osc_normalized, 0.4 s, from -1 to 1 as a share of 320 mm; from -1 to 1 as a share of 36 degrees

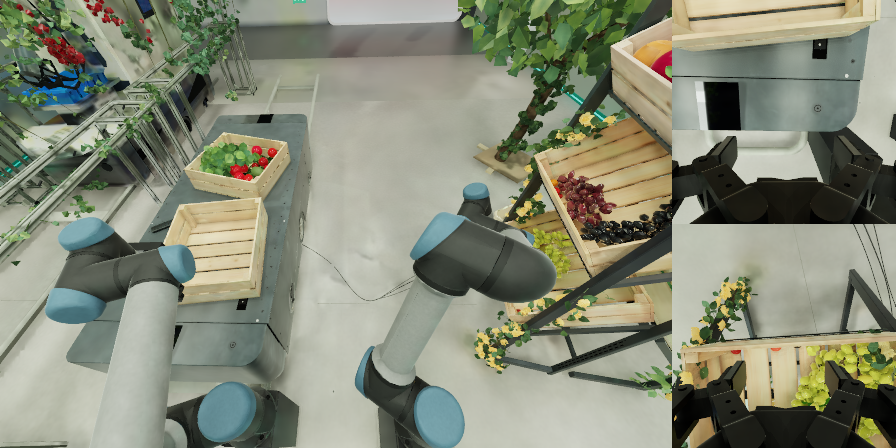R 556 -593 123, -16 -44 -88, 96 -28 -3, 70. L 240 471 311, -2 -2 -100, 2 -100 2, 85. Camera -53 -35 978, 65 4 -76, 3 -100 -3

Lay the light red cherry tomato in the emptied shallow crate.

[0.001, 0.000, 0.001, 0.000, 0.000, 0.000, 0.01, 0.000, 0.000, 0.000, 0.000, 0.000, 0.000, -0.99]
